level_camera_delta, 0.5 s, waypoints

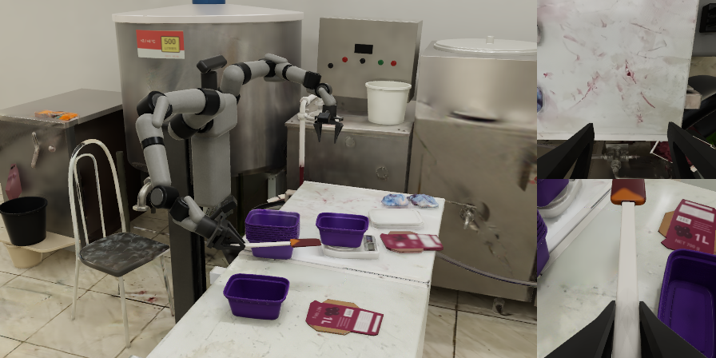R -77 687 1348, 85 52 5, 7 -2 -100, 19. L 229 572 2013, -5 99 -16, -94 0 33, 59. Base. Camera 830, 0 34 94, 100 0 0

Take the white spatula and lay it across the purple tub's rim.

R447535420500528501481 L500500500500500500501 B500500500
